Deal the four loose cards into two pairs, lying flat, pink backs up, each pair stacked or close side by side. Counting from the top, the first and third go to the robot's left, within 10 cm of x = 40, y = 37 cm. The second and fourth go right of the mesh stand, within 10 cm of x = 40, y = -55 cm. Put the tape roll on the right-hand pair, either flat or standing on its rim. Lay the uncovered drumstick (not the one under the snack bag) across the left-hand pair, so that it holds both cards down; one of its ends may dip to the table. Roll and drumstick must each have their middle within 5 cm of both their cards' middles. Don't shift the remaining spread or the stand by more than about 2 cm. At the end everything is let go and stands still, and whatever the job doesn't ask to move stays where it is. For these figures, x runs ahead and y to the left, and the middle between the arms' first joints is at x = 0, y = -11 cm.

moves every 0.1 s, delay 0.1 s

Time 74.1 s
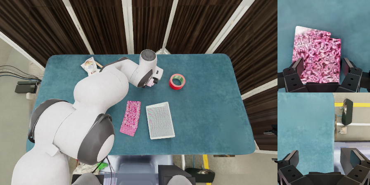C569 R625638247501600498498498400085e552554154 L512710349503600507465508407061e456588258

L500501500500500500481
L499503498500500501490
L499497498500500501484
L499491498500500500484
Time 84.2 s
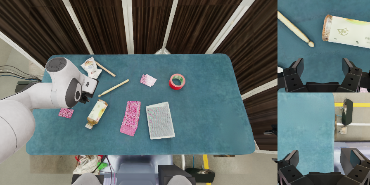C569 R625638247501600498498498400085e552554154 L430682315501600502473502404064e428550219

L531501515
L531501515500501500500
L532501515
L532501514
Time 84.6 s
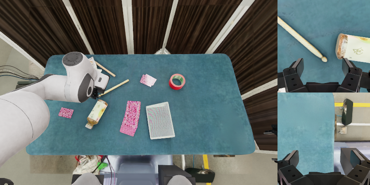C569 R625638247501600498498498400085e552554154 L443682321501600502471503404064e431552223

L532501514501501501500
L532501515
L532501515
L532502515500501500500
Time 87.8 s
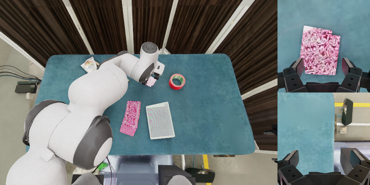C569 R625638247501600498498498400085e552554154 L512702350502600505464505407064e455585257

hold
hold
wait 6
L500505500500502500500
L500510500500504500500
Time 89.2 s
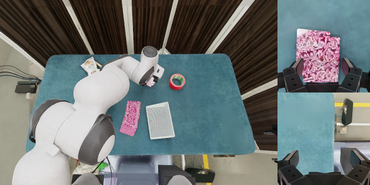C569 R625638247501600498498498400085e552554154 L513708350502600505457505410064e456588258

L500504500
L500504500
L500504500
hold
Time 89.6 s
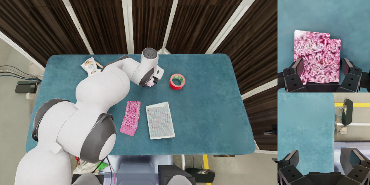C569 R625638247501600498498498400085e552554154 L513711349502600505456505410064e457590259

L500500501500501500479
L500500500500501500479
L500501501500500500481
L499503498499500500490
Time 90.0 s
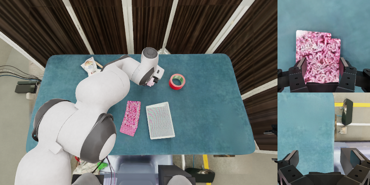C569 R625638247501600498498498400085e552554154 L513710350502600505456506410052e457590259

L499497498499500500484
L499491498499500500484
L499485498499500500478
L500481499500500499478
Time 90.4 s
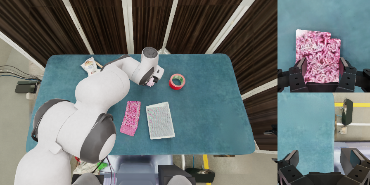C569 R625638247501600498498498400085e552554154 L513709350502600505456505410052e457589259

L500488498500500499478
L499497497
L500500498
L501498500
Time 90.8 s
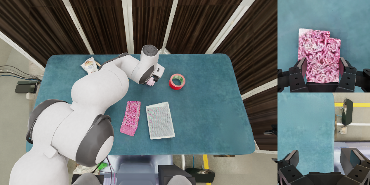C569 R625638247501600498498498400085e552554154 L512705350502600505456506410052e456587258

L501497500
L501498499
L500498499
hold
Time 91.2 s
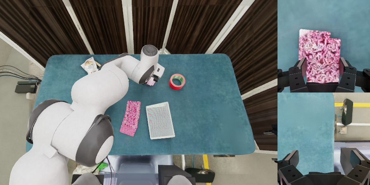C569 R625638247501600498498498400085e552554154 L513705350503600505456506410052e456587258

hold
hold
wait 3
L502495498
L505490496
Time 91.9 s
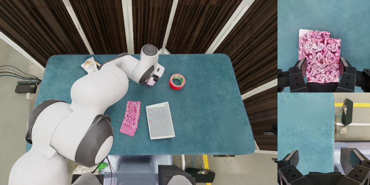C569 R625638247501600498498498400085e552554154 L513705350503600505456506410052e456586257

L510480492499499501490
L513473489
L514469488499498501490
L513470488
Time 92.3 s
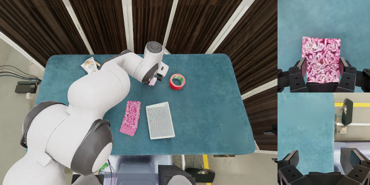C569 R625638247501600498498498400085e552554154 L517696346502600504457505410052e456582254

L512472488500498500490
L514472489500497500490
L516473486
L517476485499498501490
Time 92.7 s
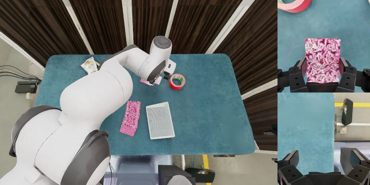C569 R625638247501600498498498400085e552554154 L523683342502600504460505408052e457576249

L521483482499497501490
L524488481
L527494480500498500490
L526498480500498500490
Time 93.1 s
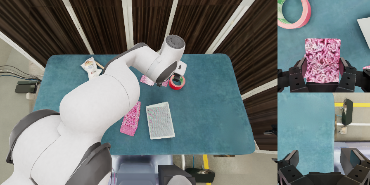C569 R625638247501600498498498400085e552554154 L533676334502600503463504407052e460573245

L525500479499498501490
L526500479499498501490
L527500480500498501490
L527501481500497501490
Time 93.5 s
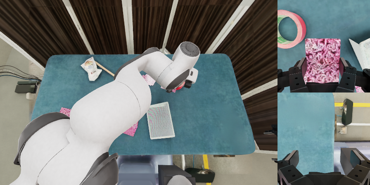C569 R625638247501600498498498400085e552554154 L544676325501600502465503406052e464573242

L526502480
L527500481500498500490
L527500481
L526501481500498501490
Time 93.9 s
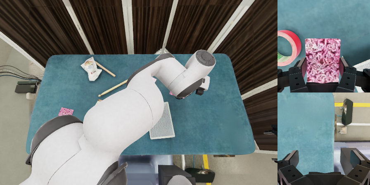C569 R625638247501600498498498400085e552554154 L555676316502600502468502405052e468575240

L527503480500497501490
L528504480
L526508481500498501490
L525511483
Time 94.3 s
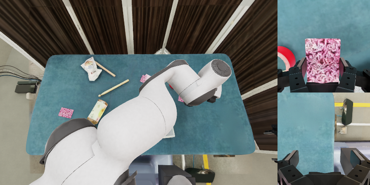C569 R625638247501600498498498400085e552554154 L566677306501600502471502404052e473577238

L524516484500498501490
L524518484500497500490
L522521485
L521523487500498500490
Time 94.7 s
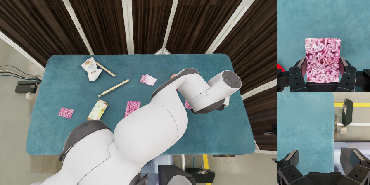C569 R625638247501600498498498400085e552554154 L576683298501600500473501404052e479583238

L520524487500497501490
L520524488
L521524487501498501490
L520524488
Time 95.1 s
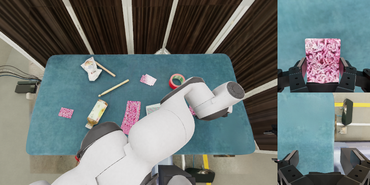C569 R625638247501600498498498400085e552554154 L584693292500600500476500403052e485590237

L512515494
L509513497501499500490
L507512497
L510517494500499500490
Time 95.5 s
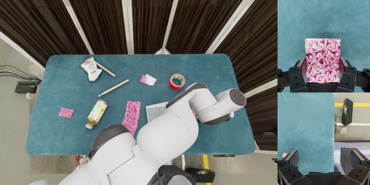C569 R625638247501600498498498400085e552554154 L589700288500600500478500403052e489596237

L509514495
L504509500
L501507502
L501510501
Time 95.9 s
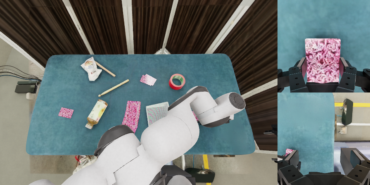C569 R625638247501600498498498400085e552554154 L592705286500600499478499402052e492600236

L502510501
L502507501
L501506501
L501507501
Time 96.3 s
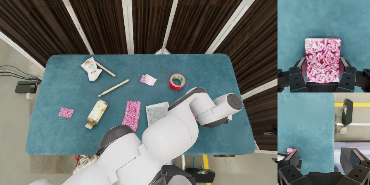C569 R625638247501600498498498400085e552554154 L592708286500600499478499402052e492602237

L501507501
L501503501501499500514
L501500501501499500512
L500500501501500501512
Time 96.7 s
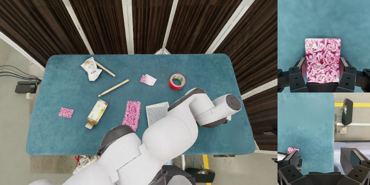C569 R625638247501600498498498400085e552554154 L592710286500600499479499402055e493603237

L500500501501500501506
hold
hold
hold
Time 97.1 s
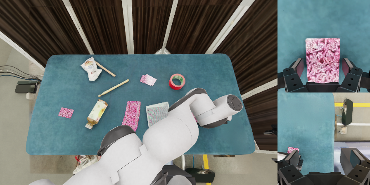C569 R625638247501600498498498400085e552554154 L592710286500600500479500402064e493603236

hold
hold
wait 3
L500494500
L500488500
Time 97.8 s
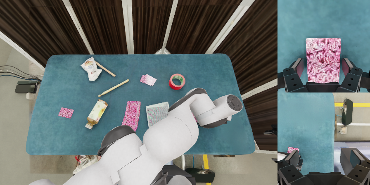C569 R625638247501600498498498400085e552554154 L592710287499600500479500402064e493602236

L496476503500502500500
L492469505
L485469509499502500500
L481473511
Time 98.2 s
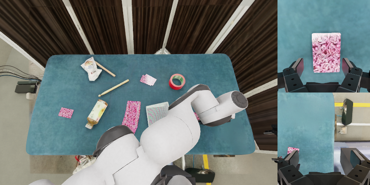C569 R625638247501600498498498400085e552554154 L591700289499600501477501403064e490597236

L480477513499502499500
L480476513
L480475512500502499500
L480476512500503500500
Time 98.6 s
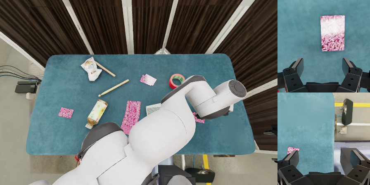C569 R625638247501600498498498400085e552554154 L583689295500600501475501403064e485589237

L479479514
L477480516499502500500
L475484517499502499500
L474486517499502499500
